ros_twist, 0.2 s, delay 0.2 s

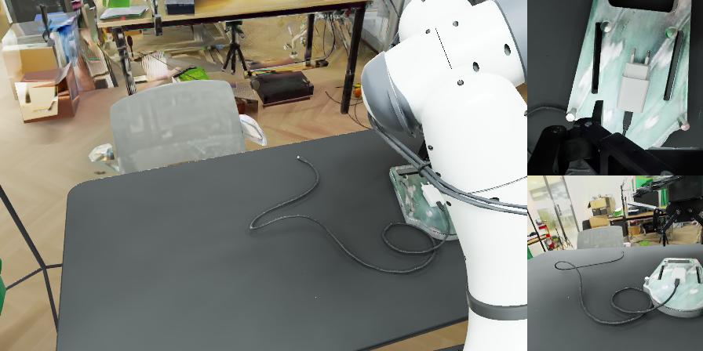R 566 -262 125, 2 0 -100, 7 -100 0, 88. Camera -161 362 822, 74 -15 -66, -20 -98 0

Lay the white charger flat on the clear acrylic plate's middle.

twist: {linear: {x: -0.001, y: -0.002, z: 0.001}, angular: {x: -0.02, y: 0.02, z: -0.01}}
gripper: {position: 0.088}
